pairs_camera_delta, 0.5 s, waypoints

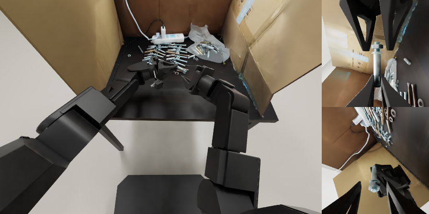R 97 -136 552, -57 -56 61, -38 83 41, 40. L 59 -165 586, 98 -21 5, 11 67 73, 10. Base. Camera 555, 0 -50 -87

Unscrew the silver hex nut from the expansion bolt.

R: position x=+2 y=+1 z=-2 grip=-40 | L: position x=+0 y=-2 z=-2 rotation rx=+0.2 ry=+0.1 rz=-0.4 grip=-10 | base forward=+0 left=+0 turn_left=+0.0
